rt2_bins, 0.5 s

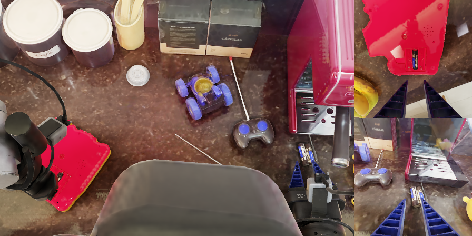R 302 -274 30, 94 6 -34, 11 -99 12, 32. L 206 272 80, 1 0 -100, -47 -88 -1, 31. Camera 61 -13 931, 34 2 -94, 7 -100 0

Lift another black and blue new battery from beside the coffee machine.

0 132 131 125 128 128 128 176 128 128 128 128 128 128 177
